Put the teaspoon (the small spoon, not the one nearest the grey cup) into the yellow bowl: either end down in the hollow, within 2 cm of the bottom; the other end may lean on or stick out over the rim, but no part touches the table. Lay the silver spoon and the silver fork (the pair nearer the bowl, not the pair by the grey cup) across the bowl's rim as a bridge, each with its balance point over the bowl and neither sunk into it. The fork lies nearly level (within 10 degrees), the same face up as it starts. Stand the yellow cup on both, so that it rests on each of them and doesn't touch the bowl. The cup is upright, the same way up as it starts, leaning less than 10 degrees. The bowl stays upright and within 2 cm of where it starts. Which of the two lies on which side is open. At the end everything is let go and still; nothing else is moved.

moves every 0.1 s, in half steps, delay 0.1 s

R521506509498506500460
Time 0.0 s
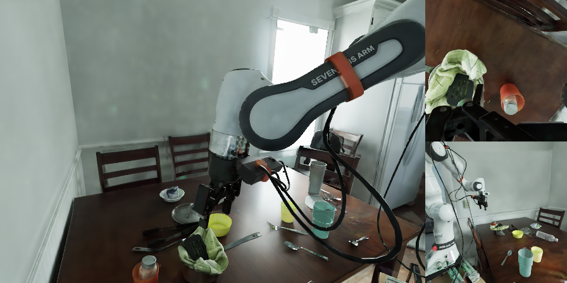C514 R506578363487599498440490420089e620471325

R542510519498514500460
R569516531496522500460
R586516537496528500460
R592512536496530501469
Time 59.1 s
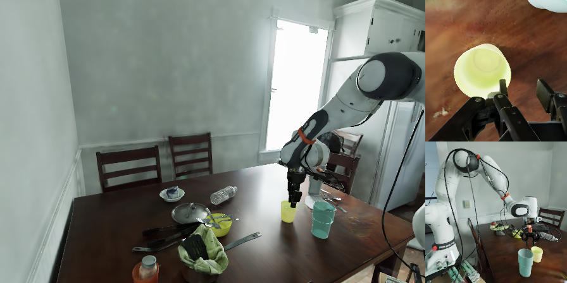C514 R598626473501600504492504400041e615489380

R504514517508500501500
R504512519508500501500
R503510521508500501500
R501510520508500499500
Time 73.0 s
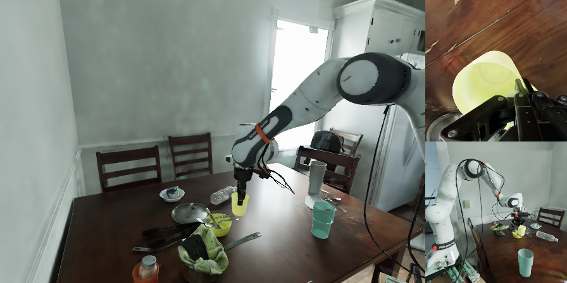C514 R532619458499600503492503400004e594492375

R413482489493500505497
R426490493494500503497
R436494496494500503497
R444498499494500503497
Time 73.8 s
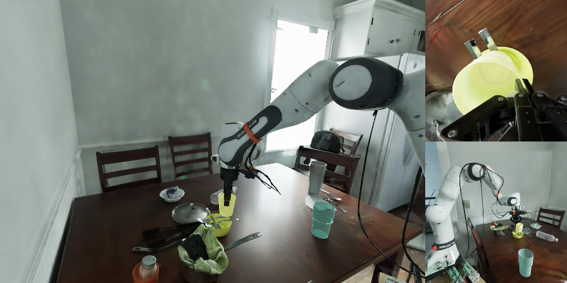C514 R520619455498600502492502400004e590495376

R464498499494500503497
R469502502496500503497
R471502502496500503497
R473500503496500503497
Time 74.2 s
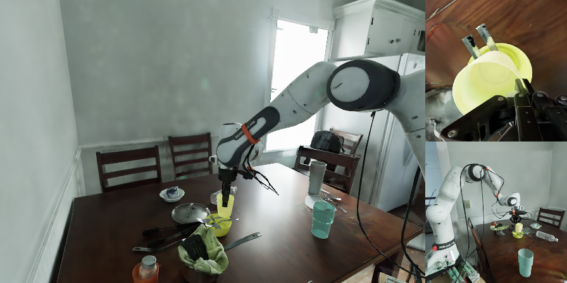C514 R519620454498600501492501400004e589496376

R473496505495500505497
R473492505495500505497
R473490505497500506497
R475492503
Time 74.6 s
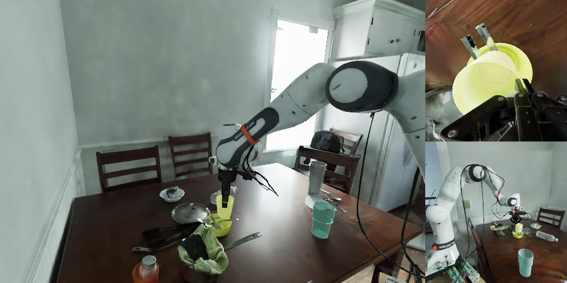C514 R517620455498600501492501400004e589496377

R484496500
R492498499
hold
hold
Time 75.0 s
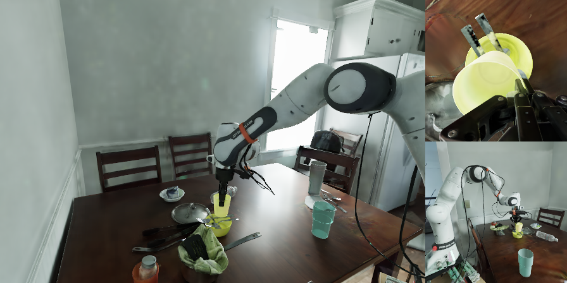C514 R515619455496600500491500400004e588497377

hold
hold
hold
hold
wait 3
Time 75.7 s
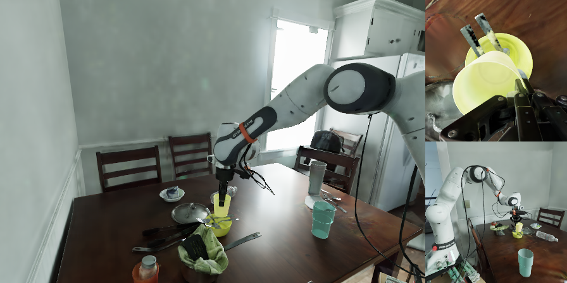C514 R515620455496600500491499400004e588497378

R502506496
R505512495502498502497
R505518493
R505522495
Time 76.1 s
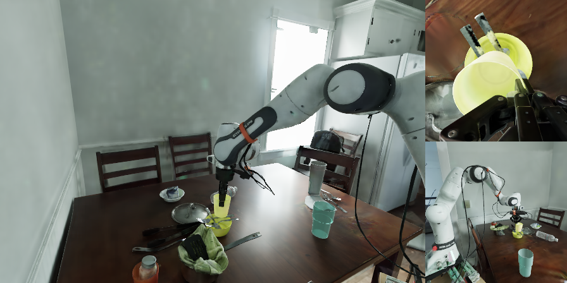C514 R515620455496600499492499400004e588497378

R502524496
R500522500505500505497
R498516502505500505497
R498512504505500505497
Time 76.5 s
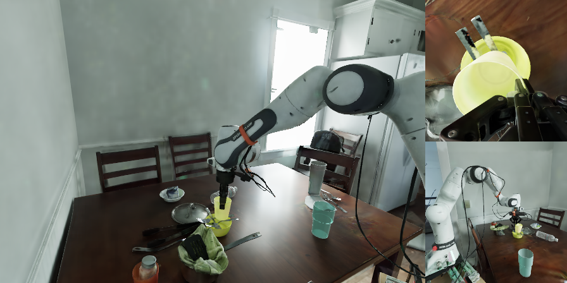C514 R516623454496600499492498400004e588498378

R498506504505500505497
R498504504505500505497
R500504504
R500506502
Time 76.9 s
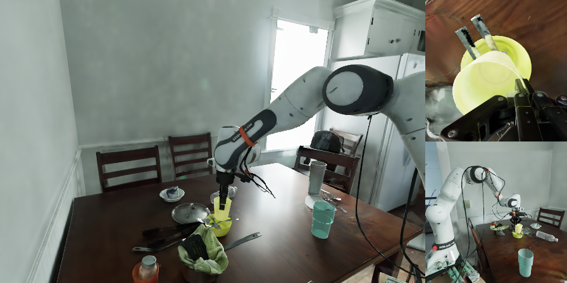C514 R515623454496600499493499400004e588498378

R502504500
hold
hold
R502496498
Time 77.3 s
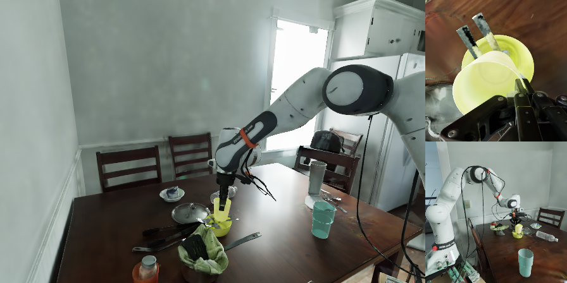C514 R515624454494600501492500400004e588498378

R502494498
R500494498
R500494498
R500496498
hold
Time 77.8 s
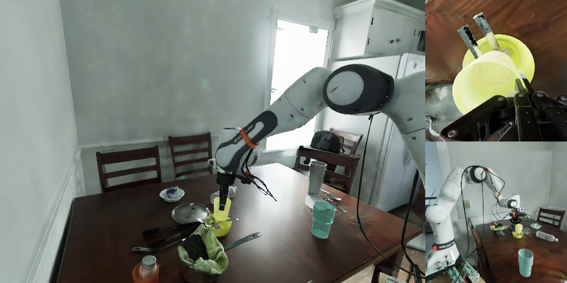C514 R515624454494600501492501400004e588498378

hold
hold
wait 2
R500500500498500500528
R500500500498500500528
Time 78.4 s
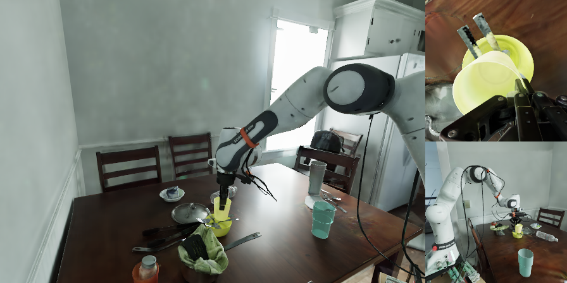C514 R516623454494600501493501400006e588497378

R500500500498500498526
R502500500498500498517
R502500500498500498508
hold
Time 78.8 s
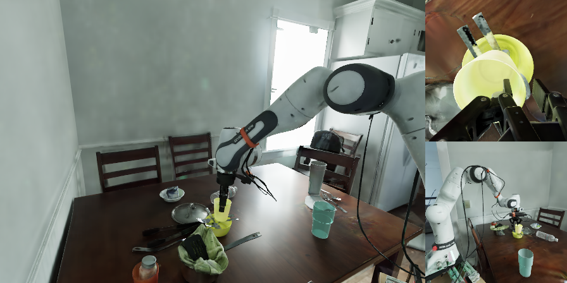C514 R516623454494600501492500400032e588497378

hold
hold
R498498504
R498498504
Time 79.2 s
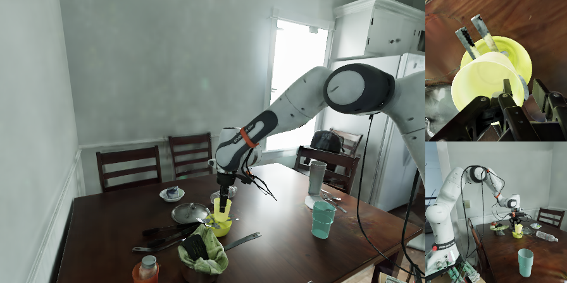C514 R516623454495600500493500400032e588497378

R498500504
hold
R500478502
R502454500
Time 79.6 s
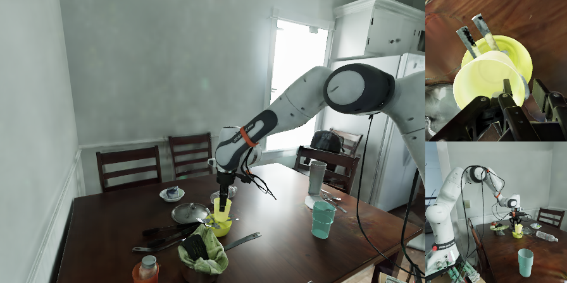C514 R516623454495600500492500400032e589497377

R504424500502500500540
R506400497502500500540
R509394495500500502540
R511396493500502502540
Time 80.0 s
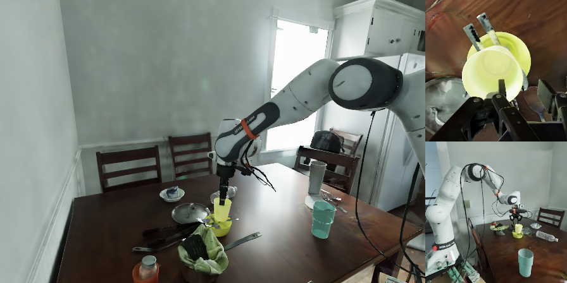C514 R516611455495600501493501400052e591494375

R509428493500500502537
R507462493500500502528
R503490492498500502520
R503506492498500502511
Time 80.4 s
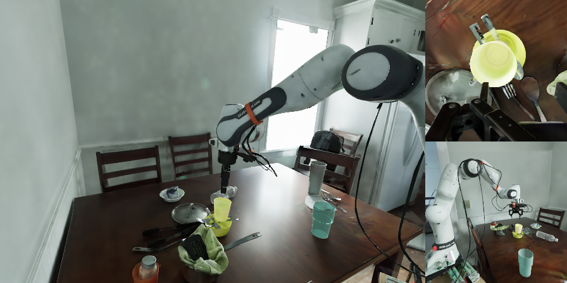C514 R516601455495600502492501400087e593490371

R503508494
R503508494
R501508494
R500506496
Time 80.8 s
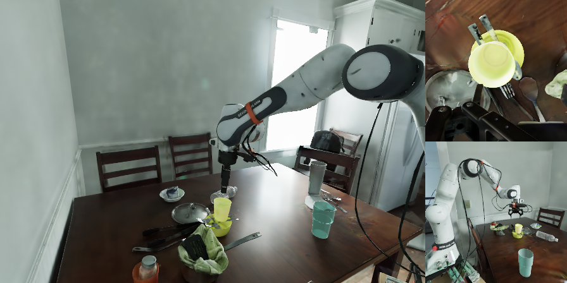C514 R517602454495600500492500400089e593489371

hold
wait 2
R498498504
R498498504
hold
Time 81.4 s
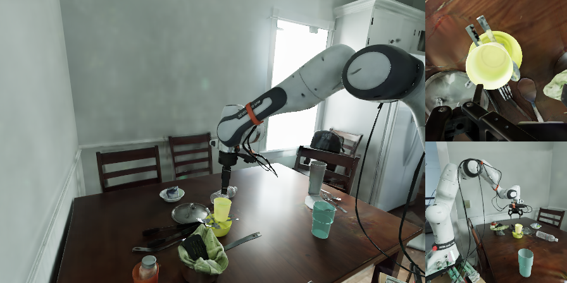C514 R517602454495600500492500400089e593489371

hold
hold
hold
hold
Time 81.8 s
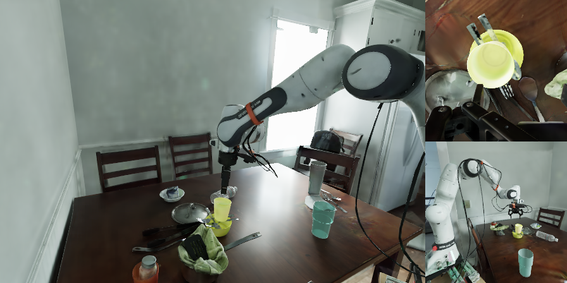C514 R517602454494600501492500400089e593489371

hold
hold
hold
hold
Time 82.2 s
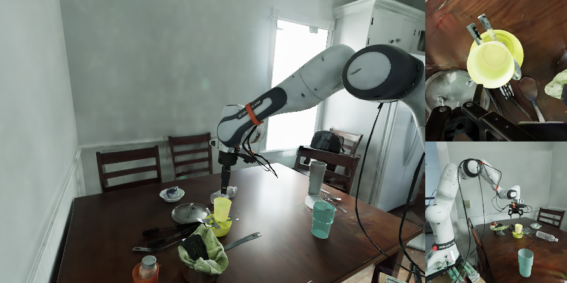C514 R517602454494600501492500400089e593489371

hold
hold
hold
hold
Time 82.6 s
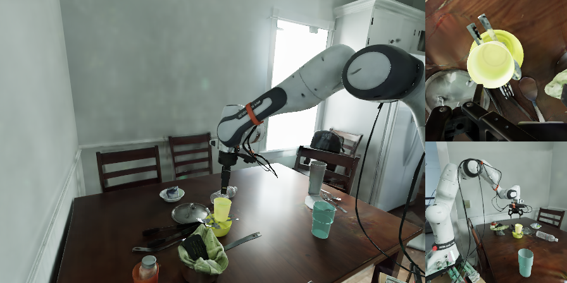C514 R517602454494600501492500400089e593489371

hold
hold
hold
hold
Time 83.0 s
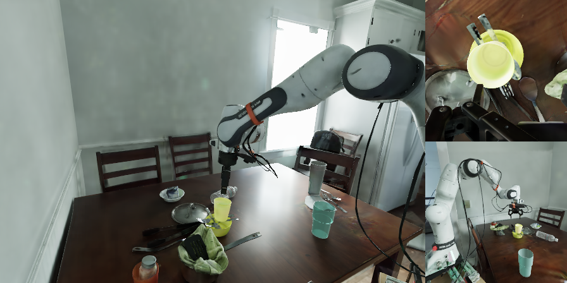C514 R517602454494600501492500400089e593489371

done
